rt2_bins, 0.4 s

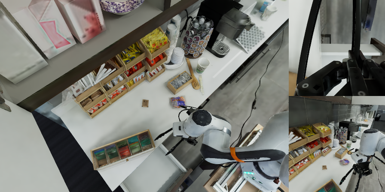R 377 230 125, -4 1 -100, -100 -5 4, 10. Camera 390 517 1037, 33 -29 -90, -65 -76 0

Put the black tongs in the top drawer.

0 97 215 130 129 127 128 255
